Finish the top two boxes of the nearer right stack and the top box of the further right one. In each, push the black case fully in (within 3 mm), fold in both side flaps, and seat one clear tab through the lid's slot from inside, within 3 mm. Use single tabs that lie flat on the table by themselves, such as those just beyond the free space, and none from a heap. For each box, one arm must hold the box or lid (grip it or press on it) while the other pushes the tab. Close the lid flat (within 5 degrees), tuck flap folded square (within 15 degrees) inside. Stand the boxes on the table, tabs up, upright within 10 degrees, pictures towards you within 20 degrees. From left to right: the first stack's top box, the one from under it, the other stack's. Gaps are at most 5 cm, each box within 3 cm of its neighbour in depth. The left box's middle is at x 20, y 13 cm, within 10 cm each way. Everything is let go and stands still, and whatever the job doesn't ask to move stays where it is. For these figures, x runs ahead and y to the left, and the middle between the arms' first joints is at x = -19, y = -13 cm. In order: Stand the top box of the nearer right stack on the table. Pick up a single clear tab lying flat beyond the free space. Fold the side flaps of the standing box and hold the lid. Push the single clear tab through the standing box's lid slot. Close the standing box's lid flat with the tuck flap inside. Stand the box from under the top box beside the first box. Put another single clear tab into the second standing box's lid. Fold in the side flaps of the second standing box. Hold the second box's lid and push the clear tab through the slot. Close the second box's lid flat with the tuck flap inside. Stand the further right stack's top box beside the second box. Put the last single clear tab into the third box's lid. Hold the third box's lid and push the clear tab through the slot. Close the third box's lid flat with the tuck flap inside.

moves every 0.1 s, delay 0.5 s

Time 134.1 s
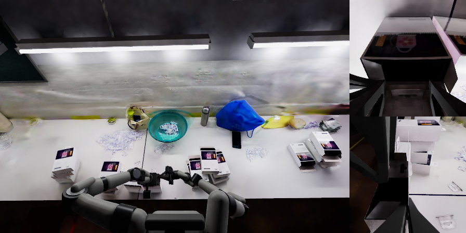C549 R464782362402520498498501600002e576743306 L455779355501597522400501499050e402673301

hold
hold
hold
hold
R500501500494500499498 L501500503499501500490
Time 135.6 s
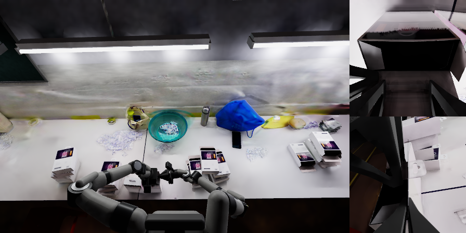C549 R464782363402519492499533594002e575742308 L456779362501599514400501500050e404675307

hold
hold
hold
L499498496504498500500
L499497491508497501500
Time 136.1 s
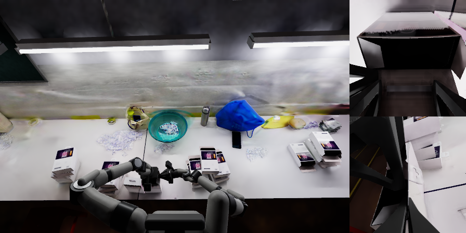C549 R464782363402519491499534594002e575742309 L456779362501599513400501500060e405675308

L500498487505498501500
L498499489
L498498496501500500472
L499499497501500500472
L499501498500500500483
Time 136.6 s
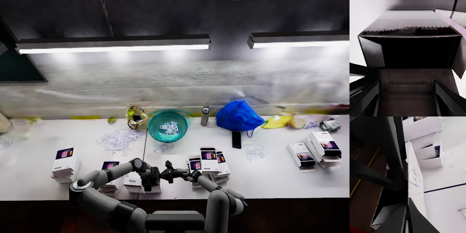C549 R464782363402519491498535594002e575742309 L456779361501598518400502498061e405675307

L501500498
L501500498
L501500498
L501500498
hold
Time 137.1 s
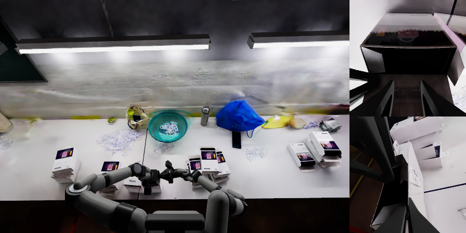C549 R464782363402519491498535594002e575742309 L456779359500598519400501497030e403674304

L499502504
L499504511
L499504513
L502504512
L502502510
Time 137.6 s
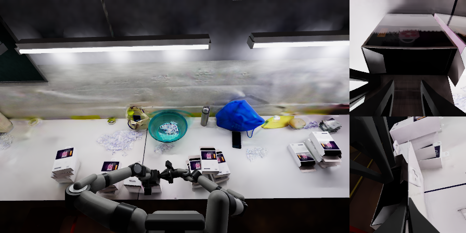C549 R464782363402519491498535594002e575742309 L456779358501598519400501498031e403674304

L501501511
L501500507
L501499507
L501499506
R500501498 L501499506
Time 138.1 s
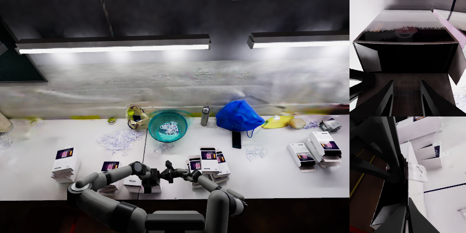C549 R464782363402519491498535594002e575742309 L455781362500598518400500498031e404675306

L501499506
L501499506
R500501498 L501499506
L501499506
R500501498 L498496495504500500500
R500501498 L496493484508500500500
L483493480511500500500
L468494484511499500500
R500500498509500500498 L462502493510498500500
R500500497519500501498 L467510497508498500500
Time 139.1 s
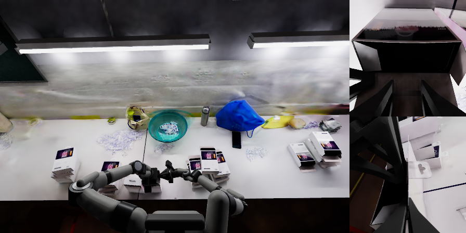C549 R464782363402520491499535594002e575742309 L455781362500598520400500498031e403675304

R500500496525500501498 L493514501505499500500
R500501495525501501498 L512516500
R500501496514501501498 L525510501
R501501497503501501498 L529505500
R501501498 L524484498495501499500
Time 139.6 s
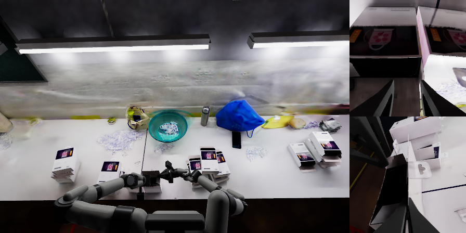C549 R464782363402521493498522597002e575742309 L444780356500593537400501499031e400671293

R501501498 L516465498491501499500
R500501498 L510452506490501500500
R500501498 L508453510490500500500
R500501498 L505473521494500500500
R500501498 L498491533
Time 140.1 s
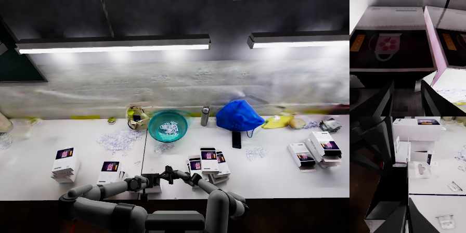C549 R464782363402521498498501600002e576743307 L452783354500594535400501497032e400673296

R500501498 L497507527
R500501497 L501515517
R500501498 L502516504
R500500498 L502514496
R501501498 L502508488
